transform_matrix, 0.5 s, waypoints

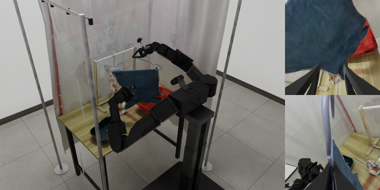R 617 20 548, 40 85 -35, 64 -53 -55, 4. L 502 152 357, 41 -85 -32, -78 -15 -61, 43. Base. Camera -669 1066 1343, 62 -54 -56, -66 -75 0
right matrix: 0.652 0.641 0.404 0.617 0.001 -0.534 0.846 0.020 0.758 -0.551 -0.348 0.548; gripper: 0.004
left matrix: -0.476 -0.776 0.414 0.502 -0.499 -0.150 -0.853 0.152 0.724 -0.613 -0.316 0.357; gripper: 0.043
base: 0.000 0.000 0.000

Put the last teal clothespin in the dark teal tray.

right matrix: 0.686 0.592 0.424 0.624 -0.037 -0.553 0.832 0.024 0.727 -0.587 -0.357 0.552; gripper: 0.000
left matrix: -0.601 -0.724 0.340 0.486 -0.450 -0.045 -0.892 0.121 0.661 -0.689 -0.298 0.399; gripper: 0.044
